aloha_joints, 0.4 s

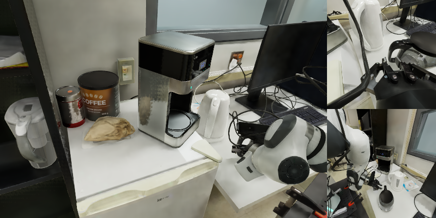R joints 120 -41 -136 -155 -151 106 -23, 434 -132 113, 62 -55 -56, -67 -74 -1, 37. Camera 159 506 659, 66 -53 -54, -59 -81 7
[2.087, -0.724, -2.379, -2.707, -2.640, 1.855, -0.407, 0.42]

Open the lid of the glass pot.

[2.106, -0.620, -2.184, -2.722, -2.137, 1.735, -0.378, 0.64]
